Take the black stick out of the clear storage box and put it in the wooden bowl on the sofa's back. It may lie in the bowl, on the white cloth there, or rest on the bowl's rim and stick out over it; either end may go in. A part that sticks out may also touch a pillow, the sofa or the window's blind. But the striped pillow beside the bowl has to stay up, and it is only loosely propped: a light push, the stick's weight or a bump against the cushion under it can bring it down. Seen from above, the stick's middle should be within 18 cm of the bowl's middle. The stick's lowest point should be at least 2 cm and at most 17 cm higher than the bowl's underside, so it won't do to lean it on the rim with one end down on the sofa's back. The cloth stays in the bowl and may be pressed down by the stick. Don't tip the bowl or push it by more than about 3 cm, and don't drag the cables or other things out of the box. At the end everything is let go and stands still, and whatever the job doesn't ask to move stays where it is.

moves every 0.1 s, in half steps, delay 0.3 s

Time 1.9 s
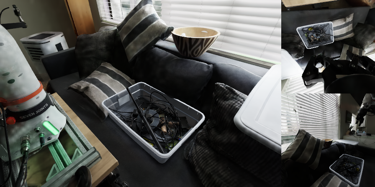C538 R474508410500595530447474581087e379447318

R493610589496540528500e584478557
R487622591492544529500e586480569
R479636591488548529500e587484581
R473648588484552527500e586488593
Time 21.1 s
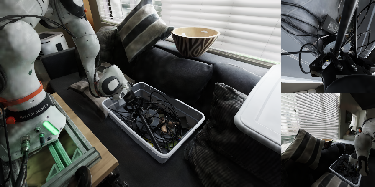C538 R486665411543589483588463531033e410514421

R486372493494480500490
R488362493496482500490
R492352498494480504490
R496350500493478510490
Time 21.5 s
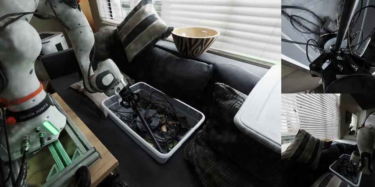C538 R482654411544588485586463534033e407503420

R504346506487476519490
R515344513485476525490
R527342522482474533490
R534342532480470537490
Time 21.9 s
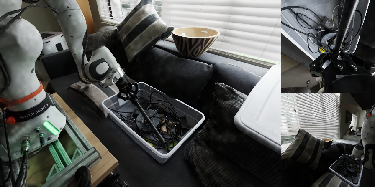C538 R481636410545588487584463539033e402486414

R538344536478470539490
R545346541478468537490
R546368539480472529490
R546386537483474523490
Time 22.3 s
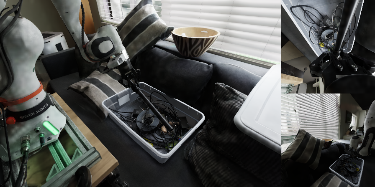C538 R485615411534592481585479549033e401466400

R538422526487480513490
R533450518490484505490
R529468512492486498490
R529476510492488496490
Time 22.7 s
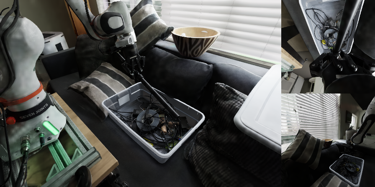C538 R488599415519595477582497557033e404455387

R529476510492488496490
R531476510494488496490
R529478510494492496490
R522484507496494496490
